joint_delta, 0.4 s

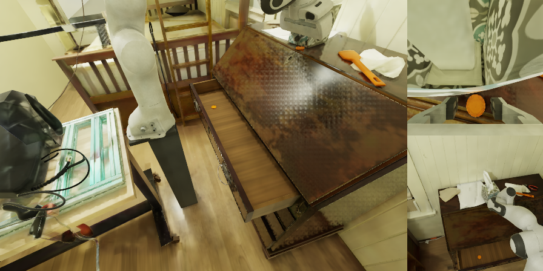R joints 11 15 -14 -120 22 156 16, 652 -27 285, 41 8 -91, 17 -99 -2, 46. Camera 69 -627 528, 14 68 -72, 95 -29 -9

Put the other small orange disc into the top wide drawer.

R493512514479524550475502
